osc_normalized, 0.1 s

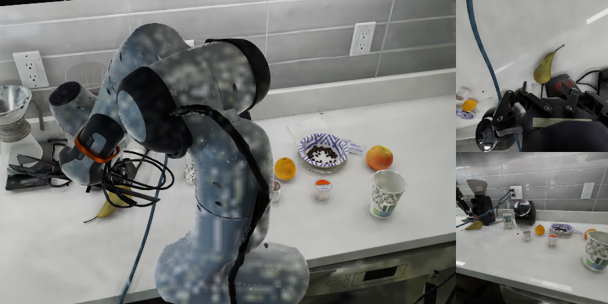R 418 301 112, 26 -9 -96, 27 96 -2, 88. Camera -456 9 962, 76 0 -65, 0 -100 0

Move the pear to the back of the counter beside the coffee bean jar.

[-0.001, 0.000, 0.002, 0.000, 0.007, 0.002, -1.00]
